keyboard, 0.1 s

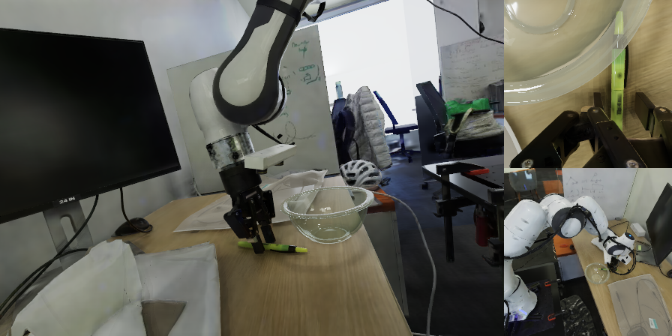R -22 226 476, 14 98 -10, -55 0 -83, 39. Camera 242, -3 15 99, 98 21 0

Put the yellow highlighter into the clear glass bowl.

> x3
